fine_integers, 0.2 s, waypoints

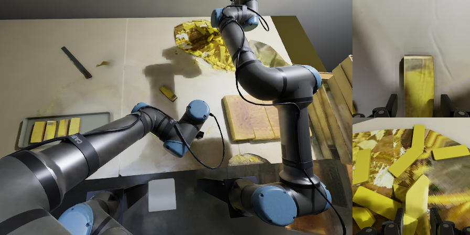R 988 -401 109, 40 -3 -91, -25 -97 -7, 37. L 307 -81 35, 0 0 -100, -40 -91 1, 57. Camera 130 20 765, 36 -7 -93, -8 -100 4
98819,-40089,10874,-30259,4017,-6454,3673,30653,-8087,3533,30695,-6470,-61,5736

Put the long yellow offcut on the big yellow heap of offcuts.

98720,-40118,10862,-30262,4150,-6468,6049,30543,-8091,1693,30705,-6471,-95,5717
